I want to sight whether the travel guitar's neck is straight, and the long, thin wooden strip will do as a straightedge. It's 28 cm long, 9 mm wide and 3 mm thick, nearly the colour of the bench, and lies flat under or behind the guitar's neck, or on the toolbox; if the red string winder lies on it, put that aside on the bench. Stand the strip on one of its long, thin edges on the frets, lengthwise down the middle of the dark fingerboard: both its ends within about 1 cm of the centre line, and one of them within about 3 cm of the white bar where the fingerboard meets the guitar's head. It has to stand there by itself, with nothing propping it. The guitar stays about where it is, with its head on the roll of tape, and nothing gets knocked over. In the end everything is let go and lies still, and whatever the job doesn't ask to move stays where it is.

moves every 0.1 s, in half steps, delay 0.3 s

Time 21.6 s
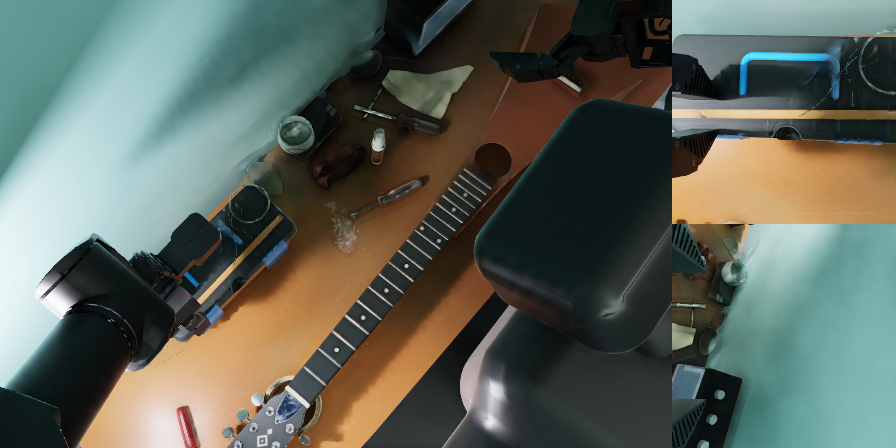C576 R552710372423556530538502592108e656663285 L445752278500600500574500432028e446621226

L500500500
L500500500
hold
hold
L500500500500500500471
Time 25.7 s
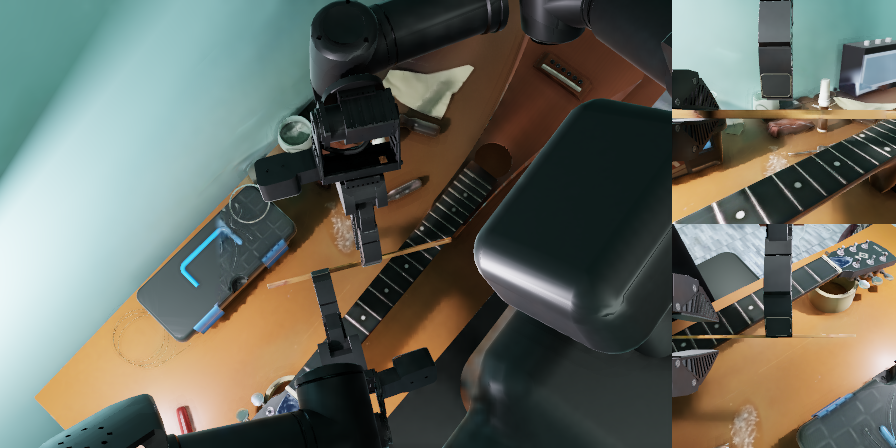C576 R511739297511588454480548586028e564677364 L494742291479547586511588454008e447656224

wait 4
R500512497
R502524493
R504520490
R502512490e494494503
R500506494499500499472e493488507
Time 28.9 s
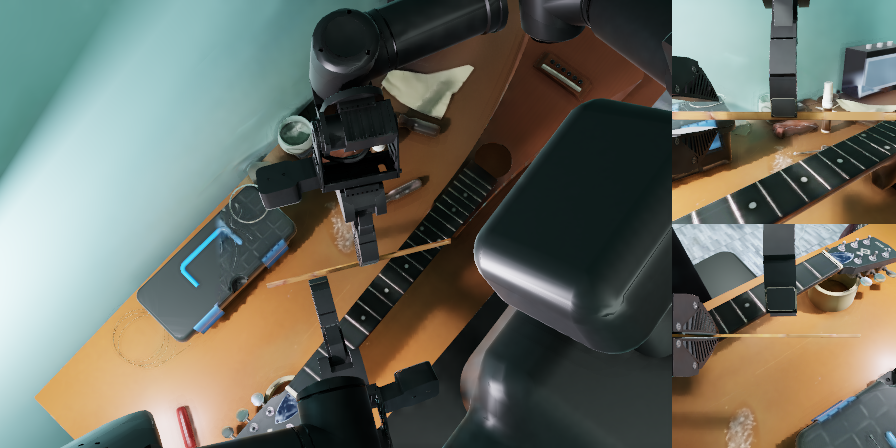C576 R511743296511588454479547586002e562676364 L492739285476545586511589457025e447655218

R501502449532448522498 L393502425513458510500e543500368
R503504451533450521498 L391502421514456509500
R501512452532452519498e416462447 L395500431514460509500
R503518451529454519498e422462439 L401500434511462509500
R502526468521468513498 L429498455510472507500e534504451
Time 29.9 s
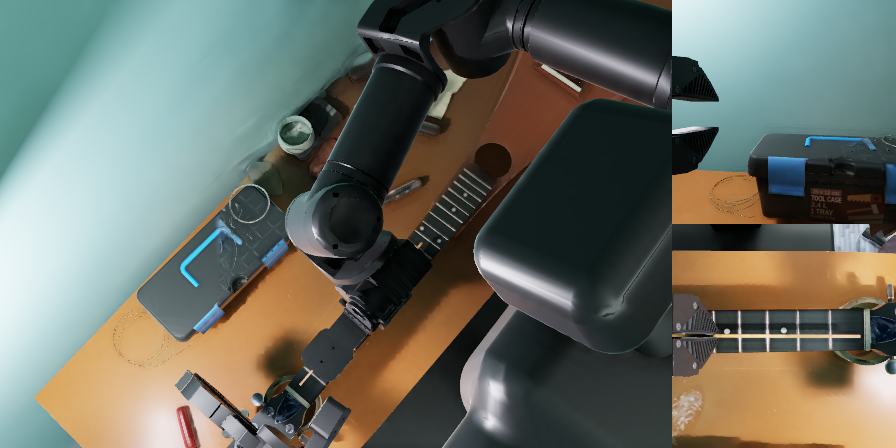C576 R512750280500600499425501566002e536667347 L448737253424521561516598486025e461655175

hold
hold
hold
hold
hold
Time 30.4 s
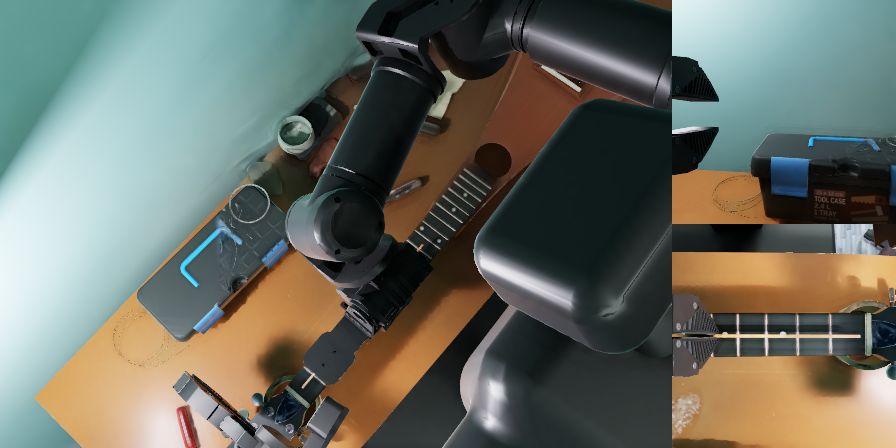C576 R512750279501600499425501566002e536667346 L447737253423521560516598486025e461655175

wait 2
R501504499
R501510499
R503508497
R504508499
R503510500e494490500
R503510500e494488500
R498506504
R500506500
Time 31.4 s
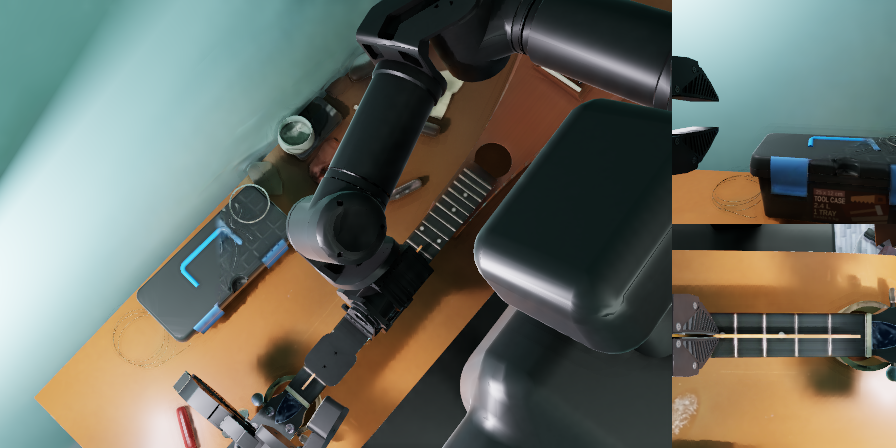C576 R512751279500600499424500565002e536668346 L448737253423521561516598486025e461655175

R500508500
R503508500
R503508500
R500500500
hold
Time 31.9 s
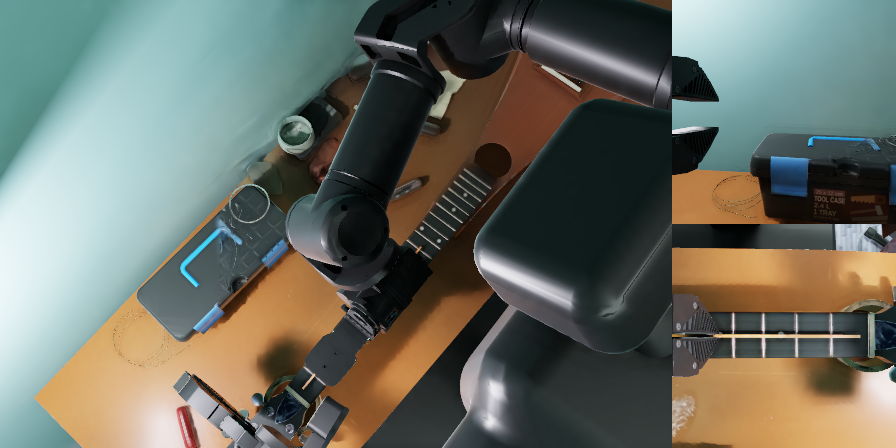C576 R512753279500600499424500565002e535667346 L448737253423521561516598486025e461655175

R501500501
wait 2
R499500501500500500524
R499500501500500500524
R499500501500500500519
R500500500500500500508
hold
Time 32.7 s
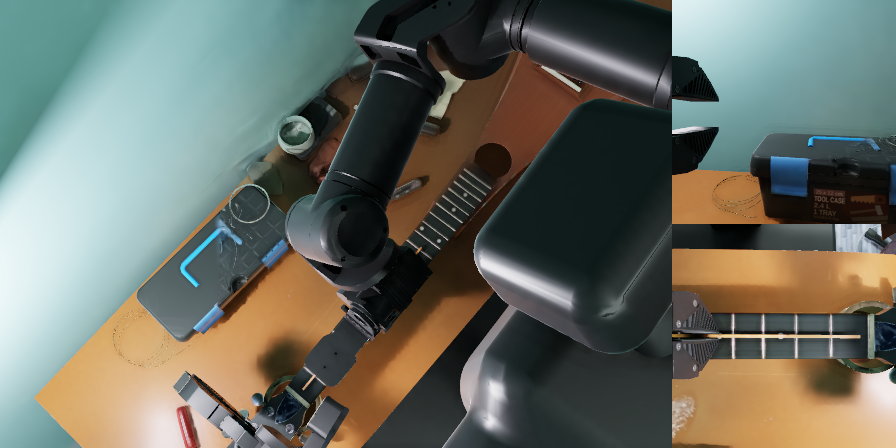C576 R512753279500600499424501565012e535667346 L448737253423521561516598486025e461655175

hold
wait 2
R500482500
R500462500
R490440507500500503513
R484426512500500503513
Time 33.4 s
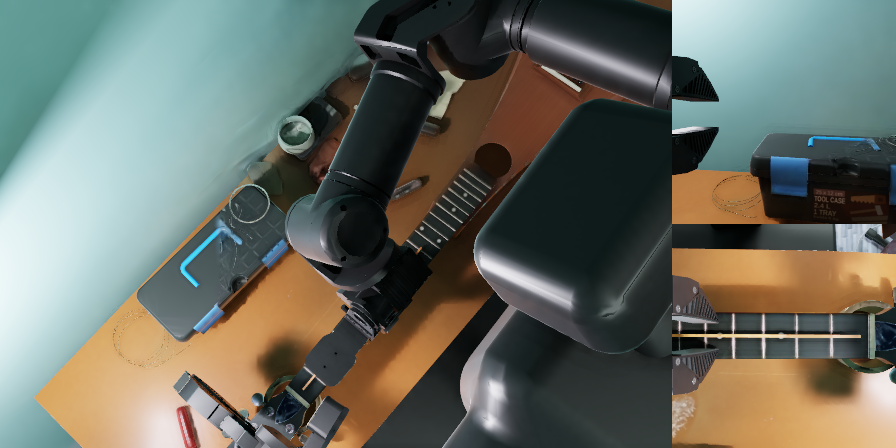C576 R512753279501600499424501565025e535666346 L448737253423521561516598486025e461655175

R478434518501500501525
R477448519501500501519
R483466514501500501518
R487478510501500501510
R494490506500500500506
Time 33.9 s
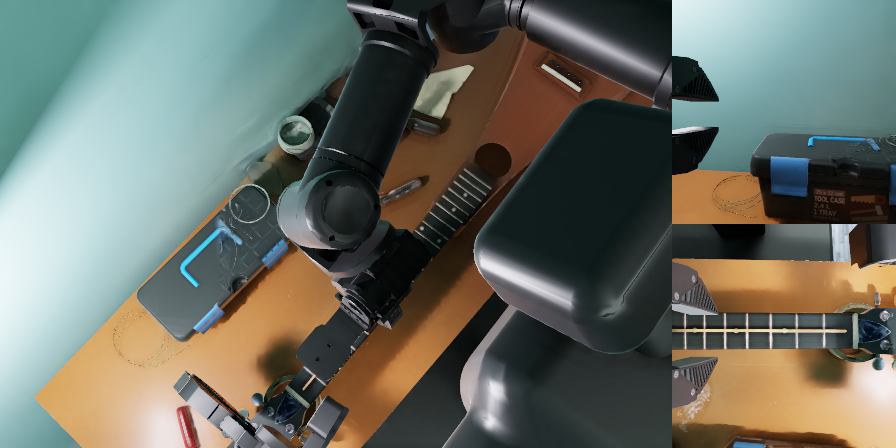C576 R510738281501600499424502565045e532656349 L448737253423521561516598486025e461655175

R497496503
hold
Re499490501
Re499490501
hold
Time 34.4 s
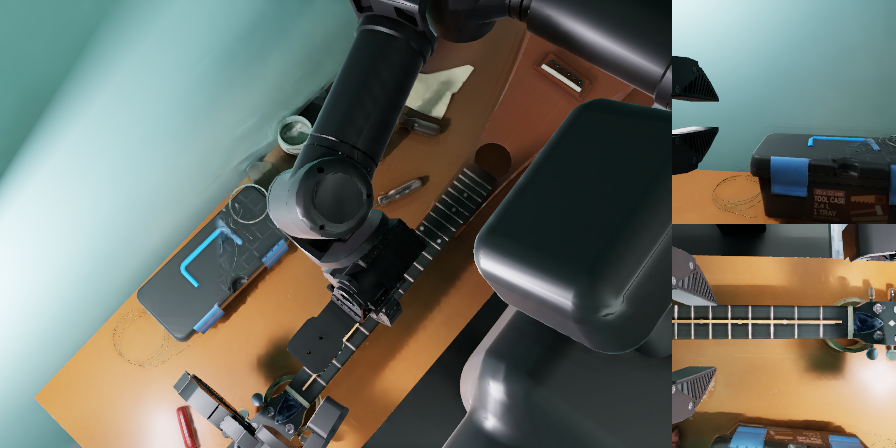C576 R508735282500600499424501565059e531653350 L448737253423521561516598486025e461655175

hold
hold
hold
hold
hold
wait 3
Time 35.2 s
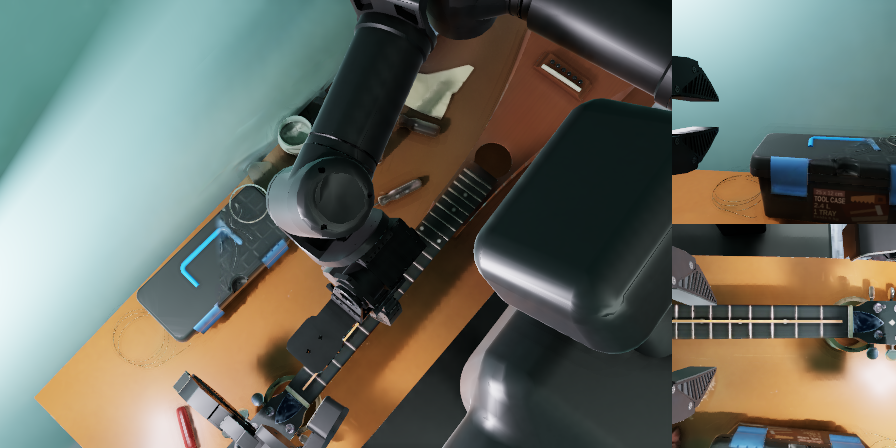C576 R508735282500600499424501565059e531652350 L448737253423521561516598486025e461655175

hold
hold
hold
hold
hold
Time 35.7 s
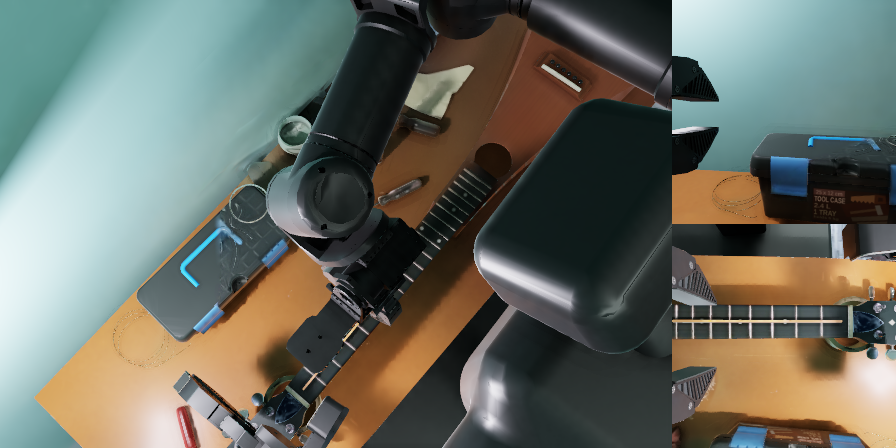C576 R508735282500600499424501565059e531651350 L448737253423521561516598486025e461655175

done
